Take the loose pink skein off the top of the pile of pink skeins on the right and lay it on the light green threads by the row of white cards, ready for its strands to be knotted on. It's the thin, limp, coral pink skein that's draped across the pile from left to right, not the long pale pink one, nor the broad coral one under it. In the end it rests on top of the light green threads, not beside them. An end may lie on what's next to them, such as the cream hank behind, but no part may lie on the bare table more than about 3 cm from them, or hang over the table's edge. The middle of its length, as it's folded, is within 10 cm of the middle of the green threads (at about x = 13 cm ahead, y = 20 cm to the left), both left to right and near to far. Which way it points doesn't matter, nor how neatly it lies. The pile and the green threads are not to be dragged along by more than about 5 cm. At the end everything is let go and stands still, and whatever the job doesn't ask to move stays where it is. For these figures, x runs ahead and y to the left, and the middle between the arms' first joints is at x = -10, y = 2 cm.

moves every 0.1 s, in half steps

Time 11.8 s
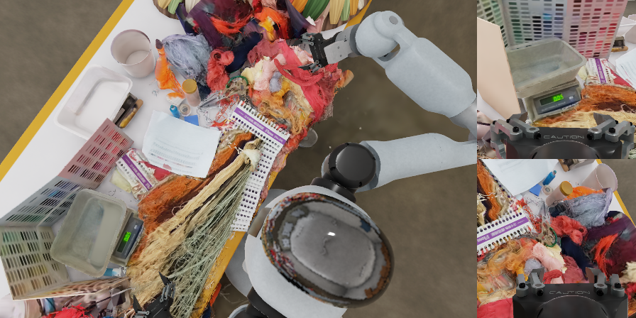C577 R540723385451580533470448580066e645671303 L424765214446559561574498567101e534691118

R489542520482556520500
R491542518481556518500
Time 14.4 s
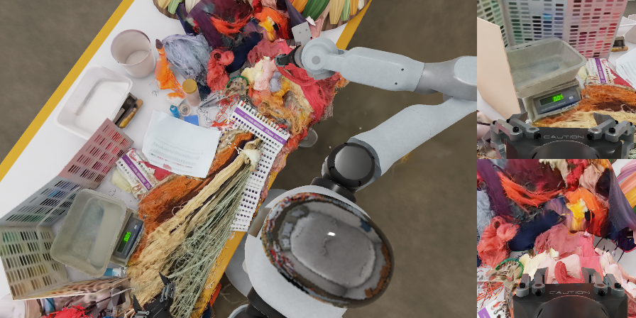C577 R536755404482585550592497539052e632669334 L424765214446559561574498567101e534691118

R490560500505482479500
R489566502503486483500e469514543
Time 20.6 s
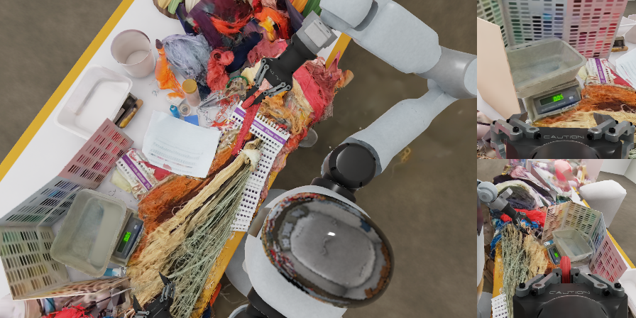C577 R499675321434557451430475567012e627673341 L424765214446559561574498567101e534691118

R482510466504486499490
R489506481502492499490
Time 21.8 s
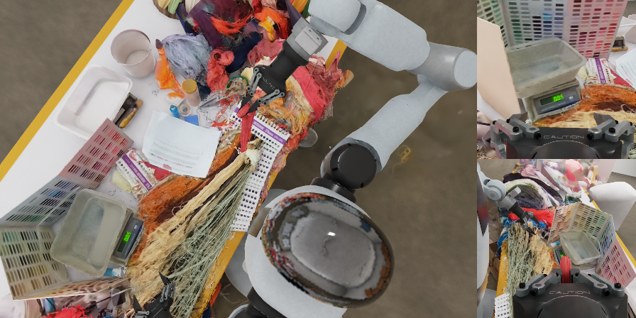C577 R497676318437558449426475563012e623674346 L424765214446559561574498567101e534691118

hold
hold
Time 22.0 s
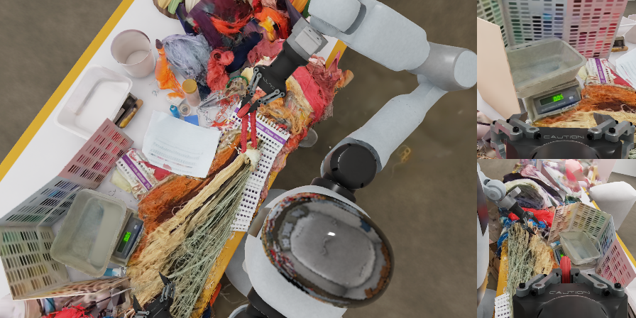C577 R497677318437558449426475563012e623674346 L424765214446559561574498567101e534691118

hold
hold
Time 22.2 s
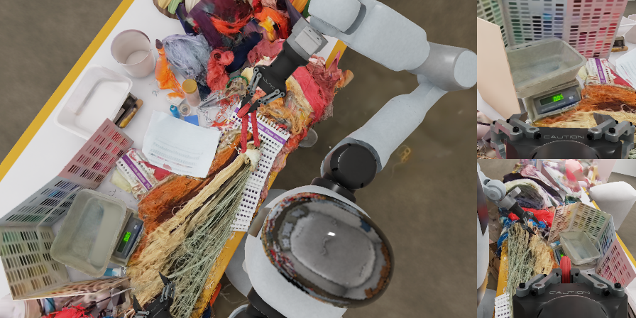C577 R497677318437558449426475563012e623674346 L424765214446559561574498567101e534691118

hold
hold
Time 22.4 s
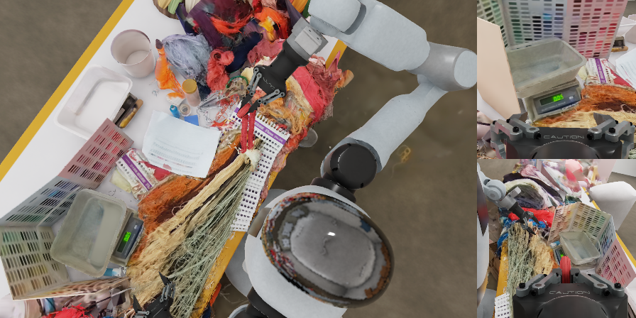C577 R497677318437558449426475563012e623674346 L424765214446559561574498567101e534691118

hold
hold
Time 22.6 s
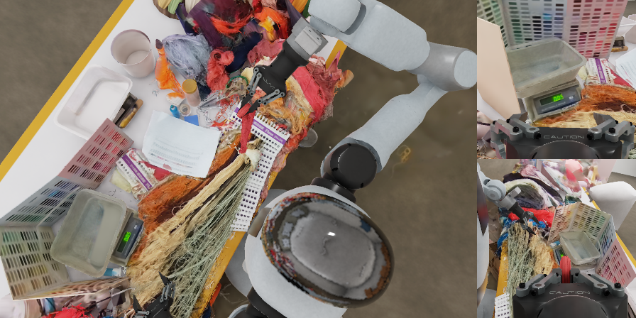C577 R497677318437558449426475563012e623674346 L424765214446559561574498567101e534691118

hold
hold
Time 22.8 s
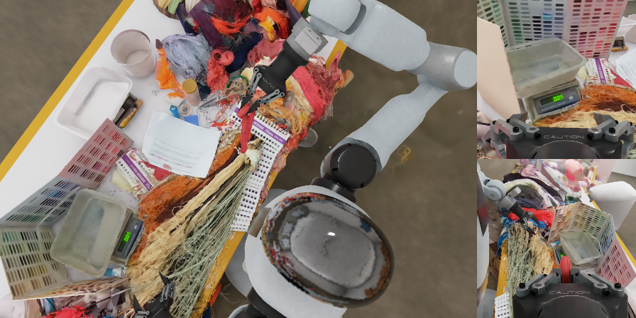C577 R497677318437558449426475563012e623674346 L424765214446559561574498567101e534691118

hold
hold
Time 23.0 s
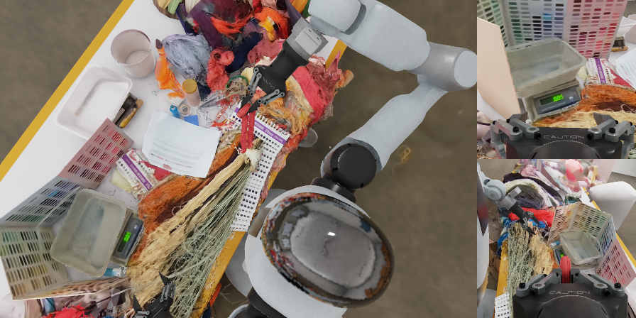C577 R497677318437558449426475563012e623674346 L424765214446559561574498567101e534691118

hold
hold
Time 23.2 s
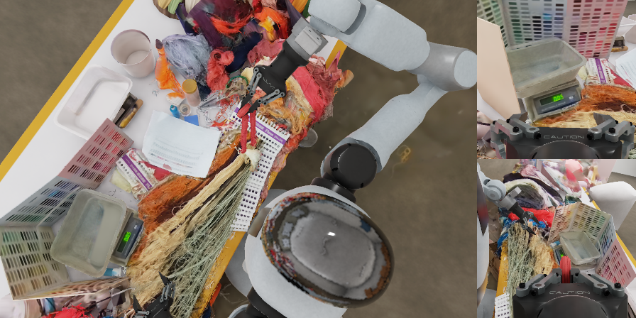C577 R497677318437558449426475563012e623674346 L424765214446559561574498567101e534691118

hold
hold
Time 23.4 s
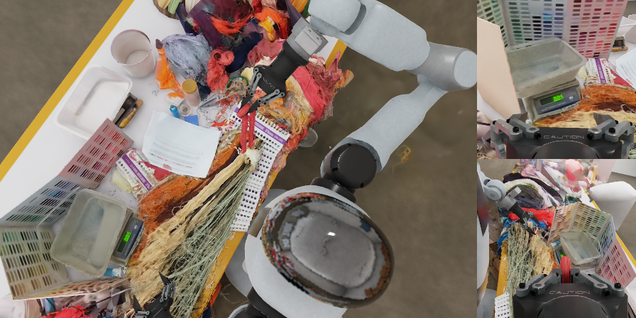C577 R497677318437558449426475563012e623674346 L424765214446559561574498567101e534691118

hold
hold
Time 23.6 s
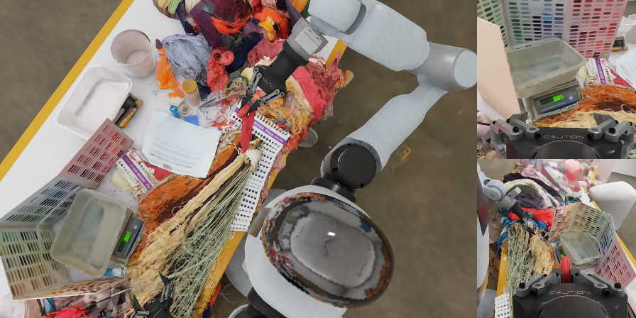C577 R497677318437558449426475563012e623674346 L424765214446559561574498567101e534691118

hold
hold
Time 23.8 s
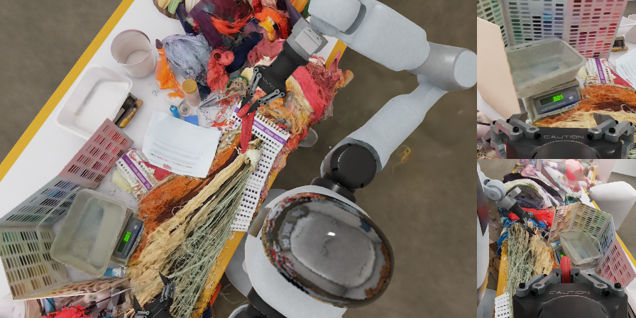C577 R497677318437558449426475563012e623674346 L424765214446559561574498567101e534691118

hold
hold
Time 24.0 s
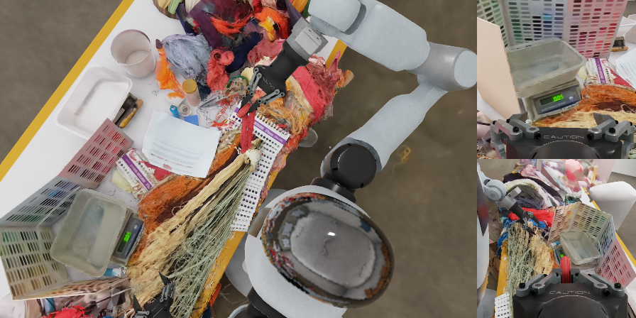C577 R497677318437558449426475563012e623674346 L424765214446559561574498567101e534691118

hold
hold
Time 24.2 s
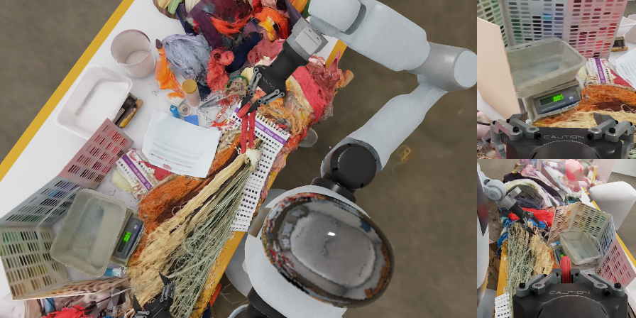C577 R497677318437558449426475563012e623674346 L424765214446559561574498567101e534691118

hold
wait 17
R497506488500498500490
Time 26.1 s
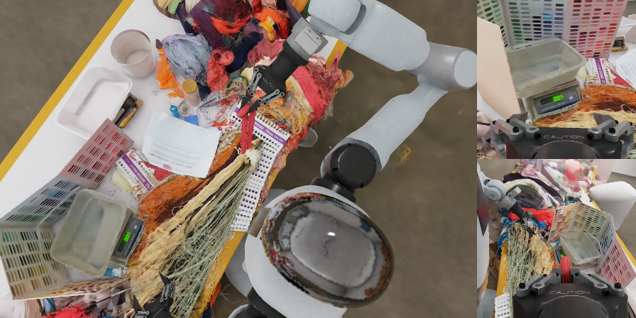C577 R497677317437558449426475563012e623674346 L424765214446559561574498567101e534691118

R491512477502496499490
R484524455502492499490
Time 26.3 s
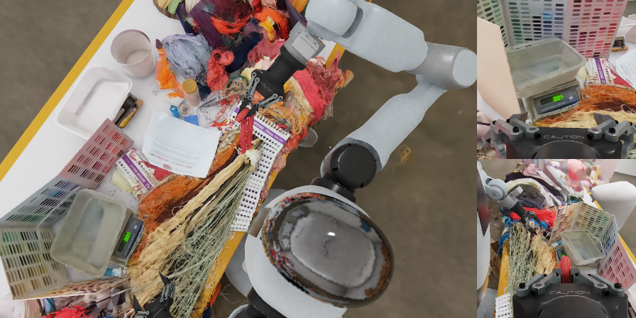C577 R497678316438559448425475562012e622674347 L424765214446559561574498567101e534691118

R478532443502490499490
R472546424501488497490
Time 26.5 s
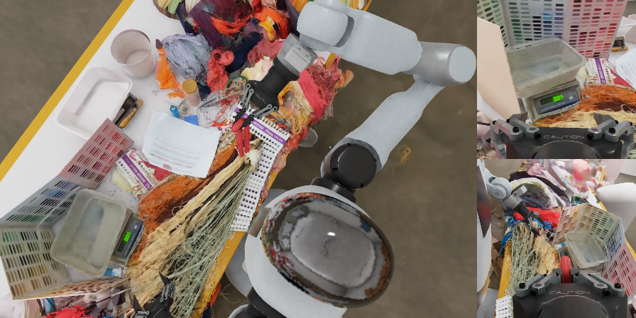C577 R493682308440559446423474559012e620674350 L424765214446559561574498567101e534691118

R467554413502488496490
R470562409502486496490
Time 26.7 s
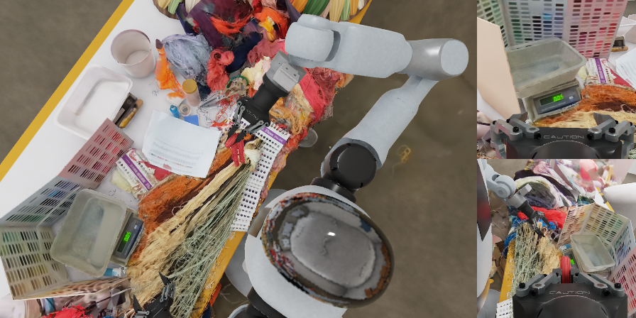C577 R489687300442560445421475555012e615674354 L424765214446559561574498567101e534691118

R469564412501486497490
R468570418498490497490
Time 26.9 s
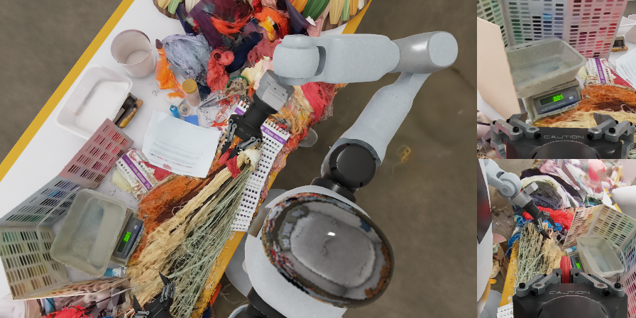C577 R485694291445560443418475552012e609674358 L424765214446559561574498567101e534691118

R469574422498492497490
R471576425498494497490
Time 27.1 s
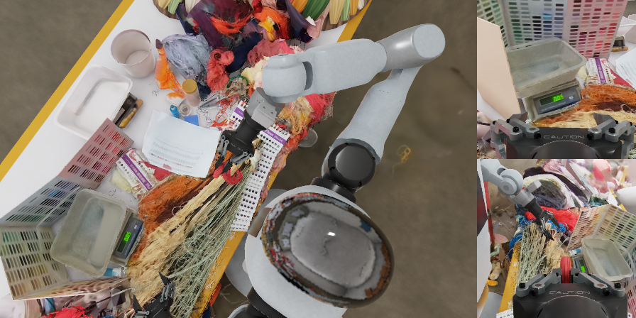C577 R481701284446560441417475551012e603674362 L424765214446559561574498567101e534691118

R471578425496494498490
R472580427496494498490
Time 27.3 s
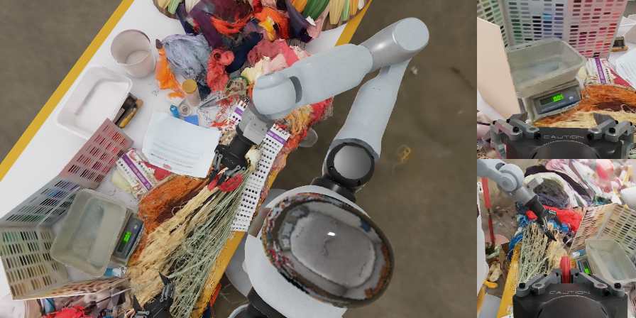C577 R477709277447560440417476550012e595676366 L424765214446559561574498567101e534691118

R471578425496494498490e408502536
R470578428498494497490e399496533
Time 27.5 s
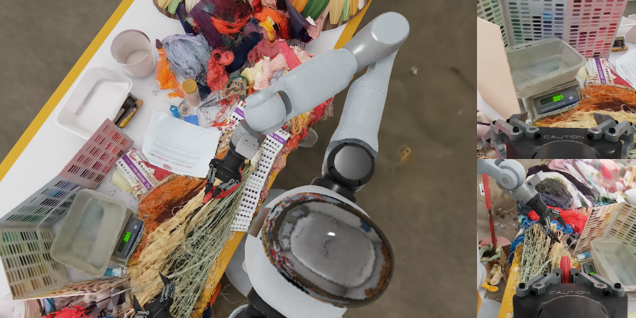C577 R474717269448559439416477549012e585677370 L424765214446559561574498567101e534691118

R471578433498494497490
R468578432496494498490
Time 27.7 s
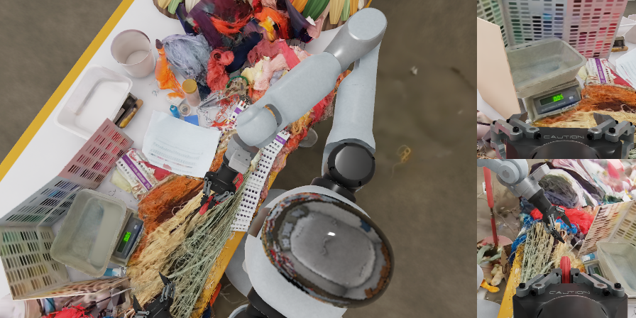C577 R470725262450559437415477547012e573678372 L424765214446559561574498567101e534691118

R466580433496496498490
R466580433496496498490e377510504
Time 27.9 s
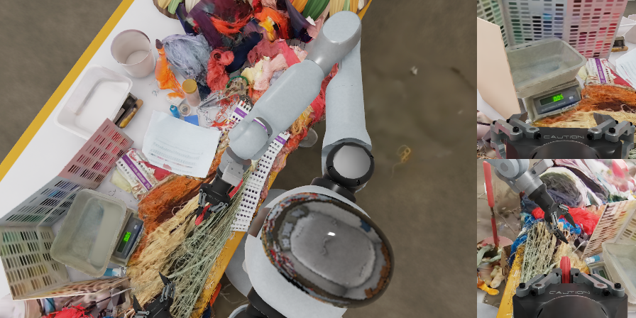C577 R467733255450558436414478546012e561682373 L424765214446559561574498567101e534691118

R466580433496496498490e374500496
R464584440498496497490
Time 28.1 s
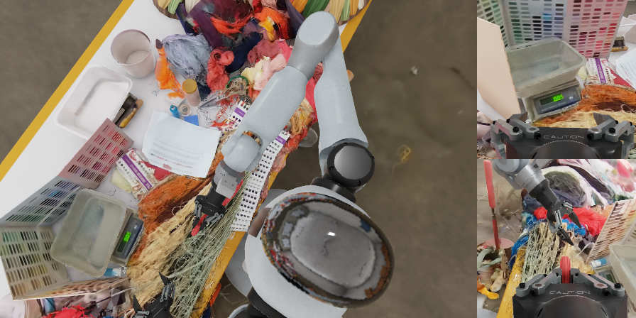C577 R463741248452558434413478545012e549683372 L424765214446559561574498567101e534691118

R463584438
R463584438497498499490e391530468
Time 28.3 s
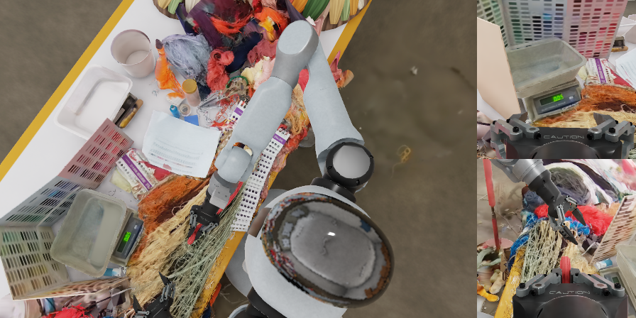C577 R460749241453557433413479544012e537687370 L424765214446559561574498567101e534691118

R466582436e392520462
R463586443499498498490
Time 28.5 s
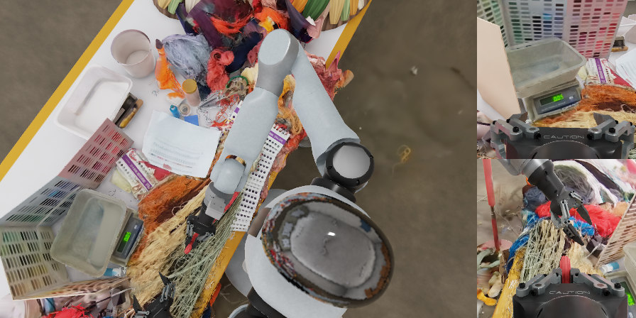C577 R456757234453556432412479543012e526690366 L424765214446559561574498567101e534691118

R464586440497498499490
R459586441496498501490e413534443
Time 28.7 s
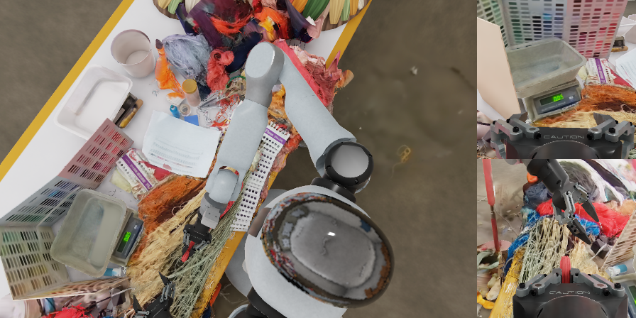C577 R453765227454555430412480542012e518695360 L424765214446559561574498567101e534691118

R463586438e411524437
R458588446500498500490
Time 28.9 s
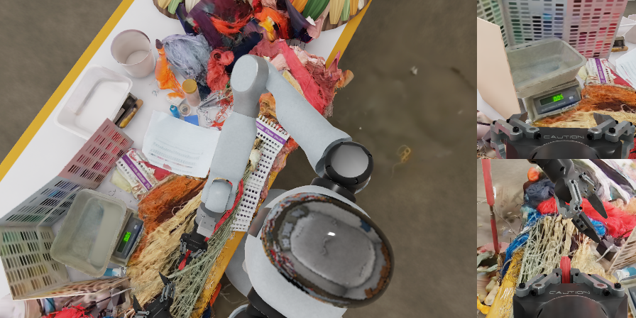C577 R449773220455554429411480541012e509698354 L424765214446559561574498567101e534691118

R460586442497498499490
R462576448e439530432
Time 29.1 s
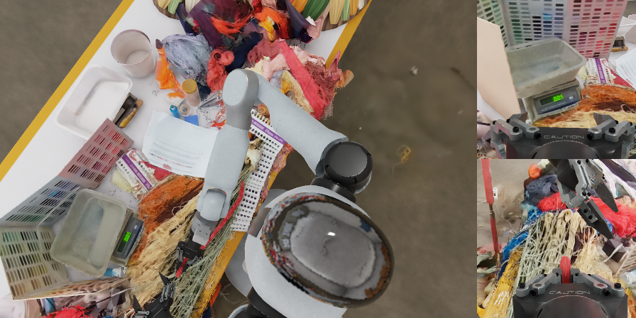C577 R446781214456553428411481541012e503702347 L424765214446559561574498567101e534691118

R467568455498500501490e440514434
R472556466
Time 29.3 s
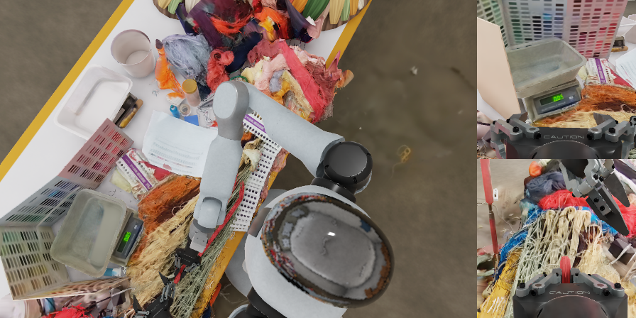C577 R443787209456552427410480540012e498704341 L424765214446559561574498567101e534691118

R475552474498500501490
R481538476e472508459
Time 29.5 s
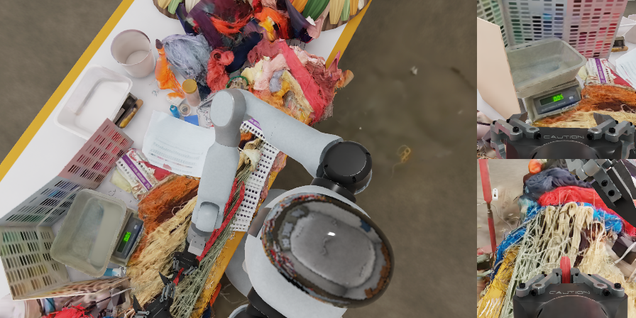C577 R442790206456552426410480540012e496706338 L424765214446559561574498567101e534691118

R484532484e470496463
R485522493
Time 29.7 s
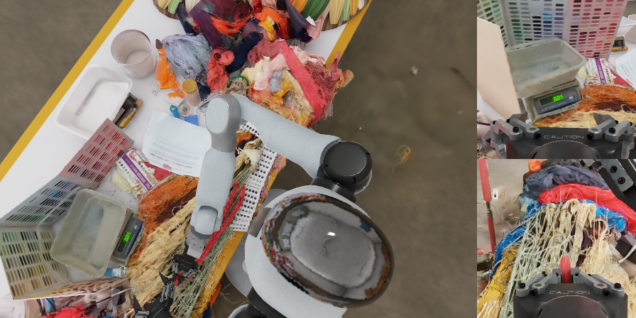C577 R440794204456551426410481540012e493706333 L424765214446559561574498567101e534691118

R488516496
R494508499
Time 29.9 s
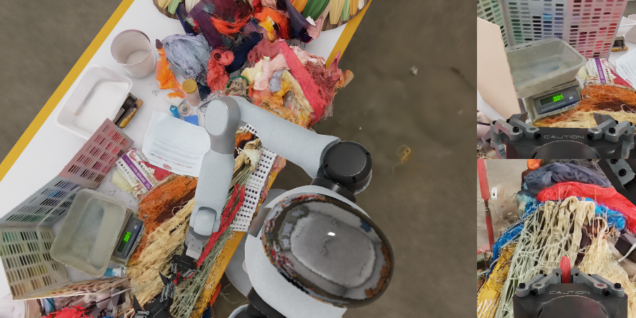C577 R440795203456551426410480540012e492706332 L424765214446559561574498567101e534691118

Re494494495
Re495492496
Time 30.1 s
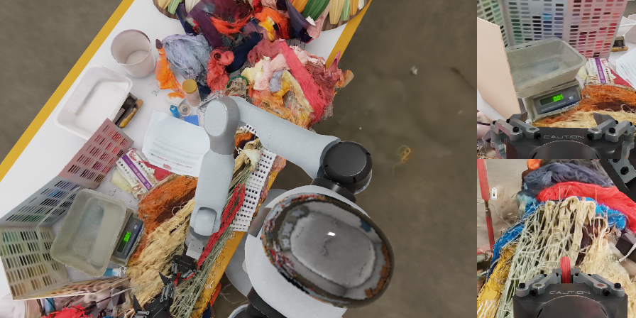C577 R440795203456551426410481540012e492706332 L424765214446559561574498567101e534691118

hold
R497500502
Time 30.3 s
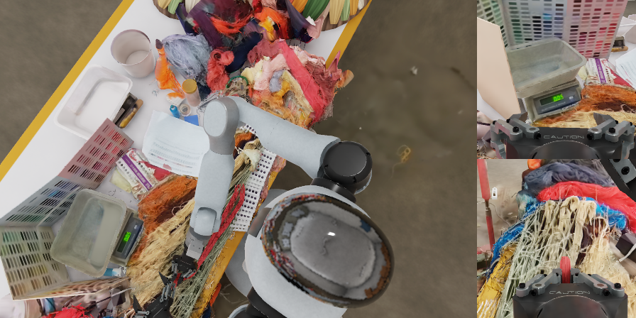C577 R440795203456552426410480540012e491706332 L424765214446559561574498567101e534691118

R496500501
hold
hold
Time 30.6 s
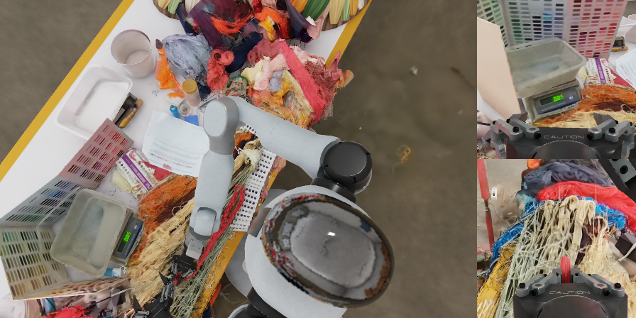C577 R439796203456552427410480540012e491706332 L424765214446559561574498567101e534691118

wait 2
R500500500500500500540
R500500500500500500540
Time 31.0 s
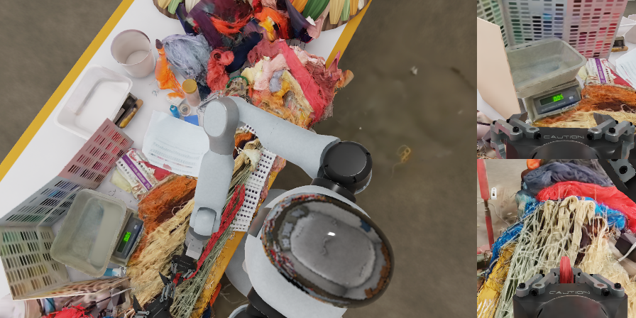C577 R439795203456551427411480540017e491706332 L424765214446559561574498567101e534691118

R500500500500500500536
R500500500500500500518
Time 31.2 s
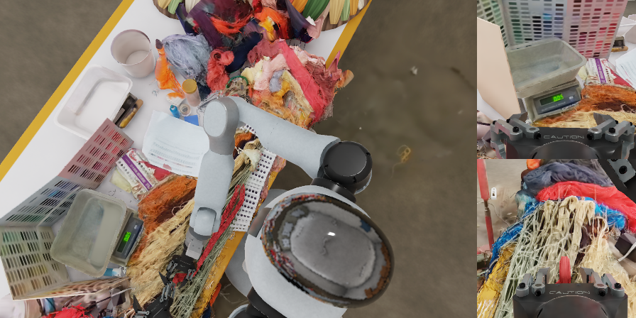C577 R439795203456551427411480540050e491706332 L424765214446559561574498567101e534691118

R500500500500500500506
hold
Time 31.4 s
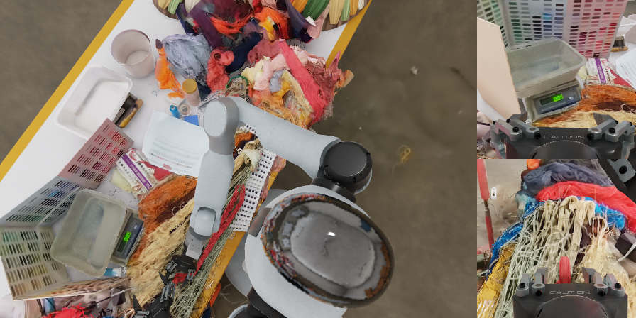C577 R439795203456551427411480540054e491706332 L424765214446559561574498567101e534691118

hold
hold
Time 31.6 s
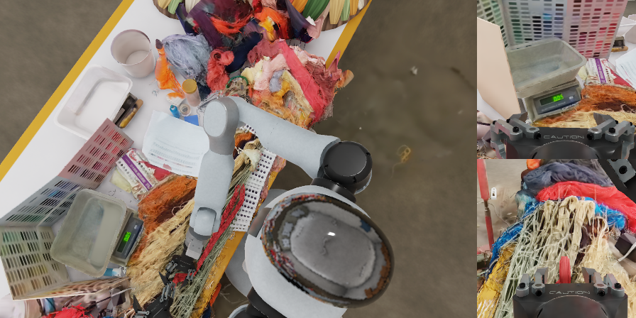C577 R439795203456551427411480540054e491706332 L424765214446559561574498567101e534691118

hold
R518472529
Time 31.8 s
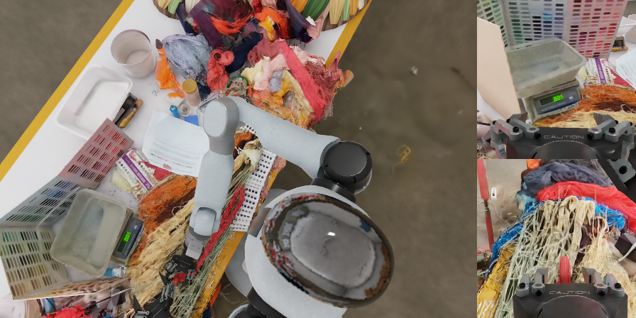C577 R440794204456551427411480540054e492704333 L424765214446559561574498567101e534691118

R535446558
R540432572
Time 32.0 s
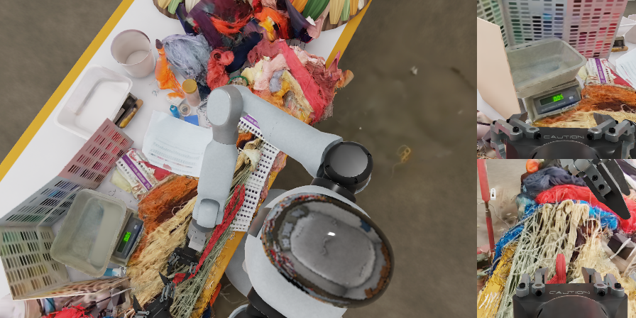C577 R442790210455551427411480541054e494701338 L424765214446559561574498567101e534691118

R539428568
R529426570
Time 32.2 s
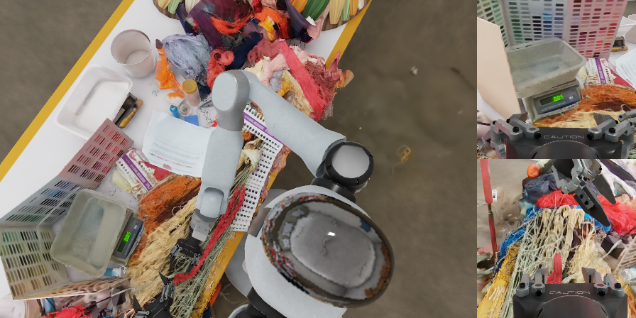C577 R446781219455551427411480541054e499692347 L424765214446559561574498567101e534691118

R525426572e543416560
R521426573e549414554
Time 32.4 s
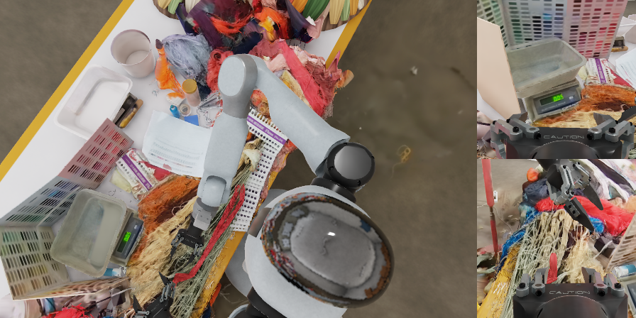C577 R447774227455551427411480541054e504684353 L424765214446559561574498567101e534691118

R518426572
R511456541
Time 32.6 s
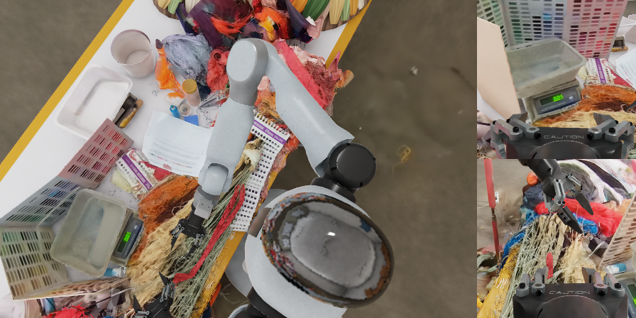C577 R448768234455552427411480541054e509677357 L424765214446559561574498567101e534691118

R507486510
R508500497
